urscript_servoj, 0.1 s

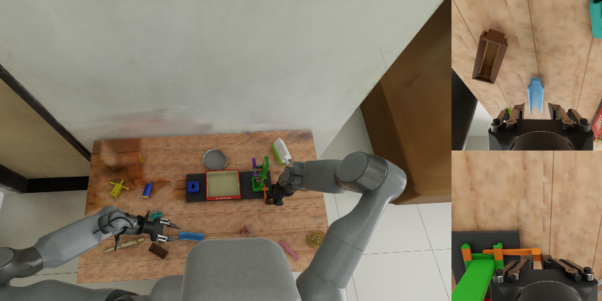R joints 58 61 -144 101 -111 -2 22, 399 -218 35, -1 27 -96, -100 -3 1, 16. L joints 139 15 -65 -112 145 9 -37, 270 166 73, -7 -68 -73, 100 -10 0, 42. Camera 48 -18 1272, 44 -2 -90, -4 -100 0
servoj([1.0169, 1.0583, -2.5120, 1.7568, -1.9460, -0.0393, 0.3911]) # right
rq_move(211) # right
servoj([2.4337, 0.2637, -1.1326, -1.9495, 2.5274, 0.1563, -0.6519]) # left
rq_move(136) # left

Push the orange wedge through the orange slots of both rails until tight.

servoj([1.0113, 1.0616, -2.5075, 1.7404, -1.9421, -0.0411, 0.4007]) # right
rq_move(255) # right
rq_move(139) # left
